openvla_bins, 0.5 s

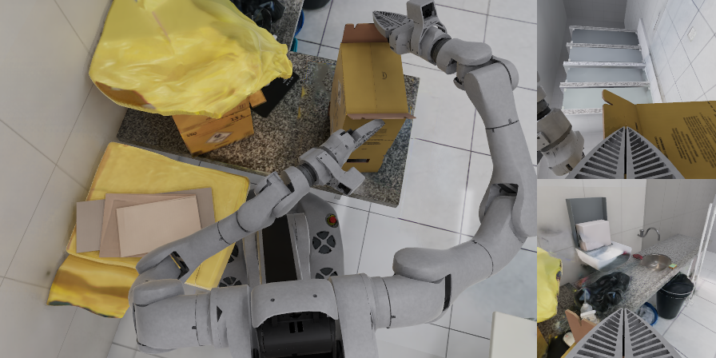R 283 -426 1168, -42 -56 71, 87 -46 16, 0. L 275 -138 1113, 76 -53 37, -13 45 89, 0. Camera 1442, -2 -34 -94

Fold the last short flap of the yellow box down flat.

128 143 125 128 128 128 0 128 109 123 118 118 133 0
